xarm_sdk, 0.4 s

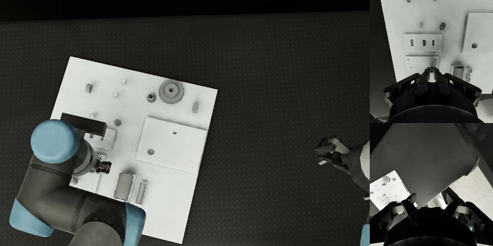R 331 -244 318, -1 2 -100, -67 -74 -1, 85. L 409 248 52, -1 0 -100, -28 -96 0, 12. Camera 246 34 1099, 24 -1 -97, -5 -100 0
right.set_servo_cartesian([330.8, -243.9, 318.0, -179.2, 1.1, -42.0])
right.set_gripper_position(849)
left.set_servo_cartesian([409.0, 247.9, 51.6, 180.0, 0.7, -16.0])
left.set_gripper_position(116)

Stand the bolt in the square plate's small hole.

left.set_servo_cartesian([409.2, 247.8, 46.4, 180.0, 0.7, -16.0])
left.set_gripper_position(2)
